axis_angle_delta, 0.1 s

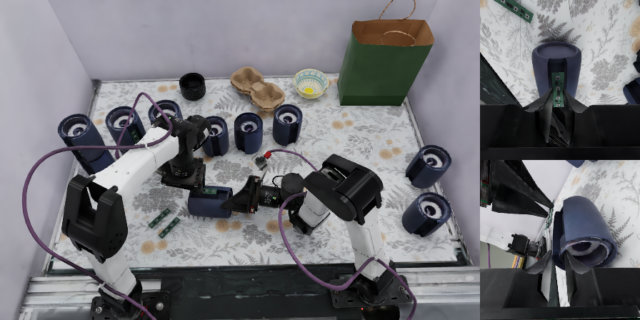R 241 47 83, 25 97 -3, 49 -15 -86, 17. L 274 119 119, 1 9 -100, 98 -18 -1, 16. Camera -178 11 952, 54 -1 -84, -6 -100 -3

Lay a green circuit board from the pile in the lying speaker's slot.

right position: 0.1 0.0 0.3; rotation: 0.73 -0.68 -0.11 1.0; gripper: 0.0
left position: 0.0 -0.3 -0.5; rotation: 0.08 0.94 -0.32 1.5; gripper: 0.0
